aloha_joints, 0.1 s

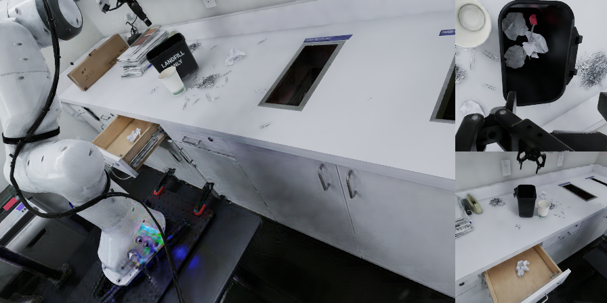R joints 20 34 17 -68 -14 113 69, 667 405 286, 20 11 -97, 51 84 20, 88. Camera -8 -664 548, 39 65 -66, 52 -74 -42
[0.355, 0.595, 0.298, -1.181, -0.239, 1.979, 1.196, 1.00]

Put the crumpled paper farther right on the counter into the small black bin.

[0.349, 0.581, 0.303, -1.200, -0.230, 1.980, 1.187, 1.00]
